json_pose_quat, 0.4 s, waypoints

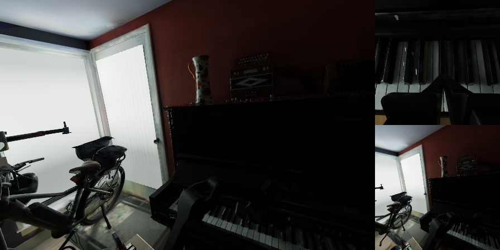R 488 -143 39, 46 10 -88, 17 -98 -2, 0. Camera -120 -323 630, 73 66 -20, 65 -75 -10
{"arm": {"position": [0.488, -0.143, 0.039], "rotation": [0.031, -0.966, -0.083, -0.242], "gripper": 0.000}}

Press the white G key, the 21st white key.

{"arm": {"position": [0.465, -0.159, 0.032], "rotation": [0.029, -0.967, -0.082, -0.238]}}
